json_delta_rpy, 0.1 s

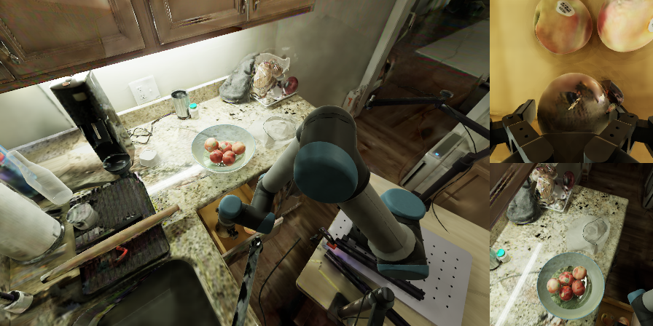R 486 304 -114, 22 -7 -97, -93 28 -23, 85. Camera 153 578 832, 41 -49 -77, -77 -64 0

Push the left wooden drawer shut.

{"arm": {"position": {"x": -1.2, "y": 0.7, "z": 5.0}}}
